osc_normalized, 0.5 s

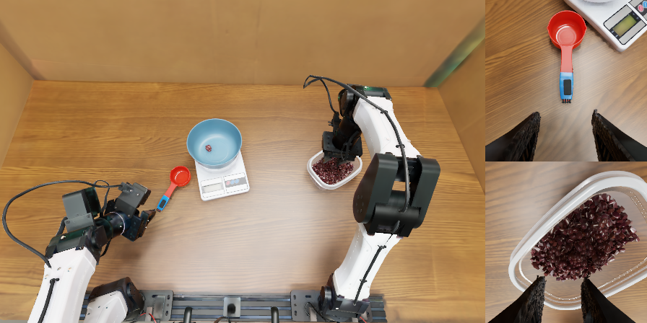R 381 -289 101, -9 1 -100, -13 -99 0, 30. L 231 242 86, 55 -31 -77, -48 -88 0, 51. Camera 13 -18 799, 46 -1 -89, 0 -100 1

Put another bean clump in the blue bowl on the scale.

[0.207, -0.270, -0.207, -0.048, -0.285, -0.484, 0.36, 0.000, 0.000, 0.000, 0.000, 0.000, 0.000, -0.06]
